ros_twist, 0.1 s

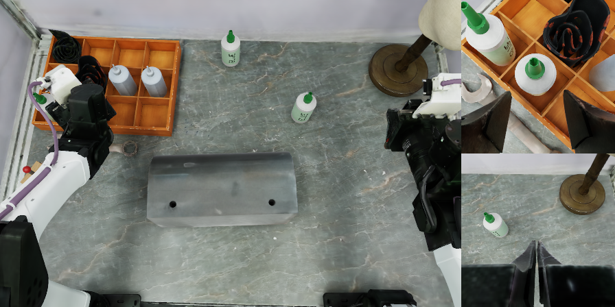R 378 -310 263, 93 -1 -36, -1 -100 1, 0. L 458 353 102, 68 54 -50, 62 -79 -1, 61. Camera 116 2 866, 29 0 -96, -1 -100 0

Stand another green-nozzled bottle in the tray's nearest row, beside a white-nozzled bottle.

right_twist: {linear: {x: 0.000, y: 0.000, z: 0.000}, angular: {x: 0.00, y: 0.00, z: 0.00}}
right_gripper: {position: 0.000}
left_twist: {linear: {x: -0.007, y: -0.082, z: 0.056}, angular: {x: 0.05, y: -0.05, z: -0.21}}
left_gripper: {position: 0.078}
